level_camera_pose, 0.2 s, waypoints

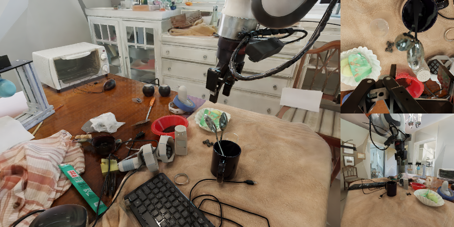R 139 274 551, -10 99 5, -71 -3 -70, 63. Camera 518, -1 51 86, 100 2 0
R535568388490599505429497430063

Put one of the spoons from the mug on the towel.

R542576385474596513421487440062
